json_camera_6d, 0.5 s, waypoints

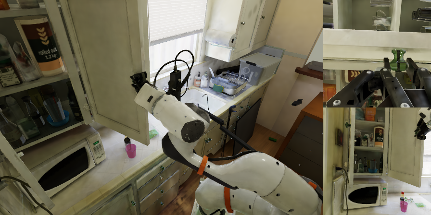R -105 -102 672, -54 -48 69, 3 80 59, 31. Camera 1028, 0 -82 -58
{"arm": {"position": [-0.105, -0.102, 0.672], "rotation": [0.839, -0.347, 0.420, 0.035, 0.803, 0.594], "gripper": 0.031}}

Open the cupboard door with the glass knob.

{"arm": {"position": [-0.159, -0.066, 0.617], "rotation": [0.880, -0.273, 0.388, -0.003, 0.815, 0.580], "gripper": 0.012}}
